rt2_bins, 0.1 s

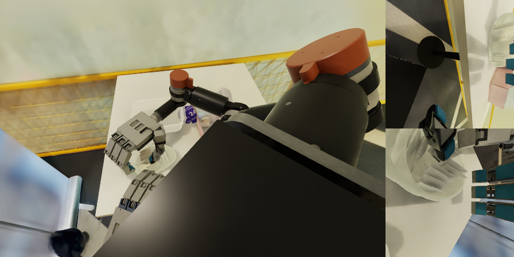R 453 -175 64, -1 16 -99, -55 -83 -13, 49, tips -99 -59 140, -108 -124 141, -80 -138 137, -53 -154 134. L 285 -91 4, -6 -48 -87, 78 -57 26, 145, tips -106 36 147, -156 203 128, -127 221 127, -100 244 120. Base. Head -52 53. Camera 104 -51 690, 38 -47 -80, -79 -62 -1

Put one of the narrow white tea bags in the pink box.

0 128 128 128 127 129 128 183 128 126 127 132 134 126 131 132 126 131 133 126 128 128 128 128 128 128 1 128 128 128 128 128 128 128 128 128 128 128 128 128 128 128 128 128
